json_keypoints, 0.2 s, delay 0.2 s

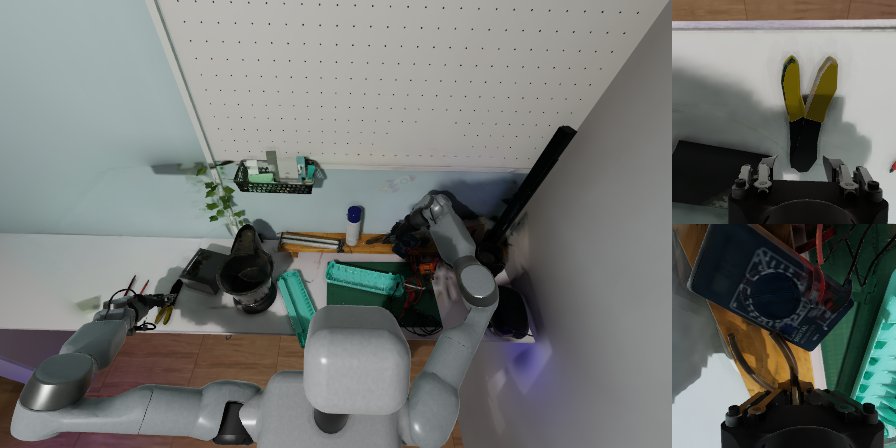R 678 -215 106, 14 50 -85, -98 17 -7, 9. L 430 659 46, 65 -1 -76, -1 100 -2, 52. Camera -108 0 1118, 66 0 -75, 2 -100 2
{"right": {"points": [661.3, -275.1, 208.1, 692.6, -217.4, 106.6, 664.3, -212.6, 104.7]}, "left": {"points": [352.3, 660.0, 137.4, 429.7, 694.9, 45.2, 430.1, 622.5, 46.6]}}

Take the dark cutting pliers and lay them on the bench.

{"right": {"points": [572.4, -264.1, 264.1, 610.3, -198.0, 170.8, 591.9, -190.2, 171.1]}, "left": {"points": [354.8, 604.1, 231.9, 433.9, 628.3, 137.7, 436.2, 556.6, 149.2]}}
